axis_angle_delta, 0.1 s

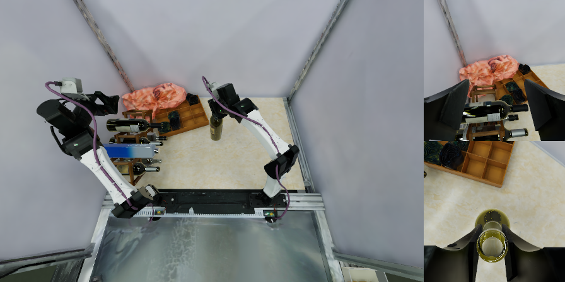R 387 -22 304, 61 45 -65, 59 -81 0, 29. L 311 409 506, 100 -9 0, -9 -100 1, 86. Camera -140 -20 973, 47 2 -88, 1 -100 -2

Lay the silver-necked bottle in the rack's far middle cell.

right position: 0.5 0.9 0.8; rotation: 0.90 0.13 -0.42 8.2; gripper: 0.0
left position: 0.0 0.0 0.0; rotation: 0.72 -0.65 -0.23 0.1; gripper: 8.7
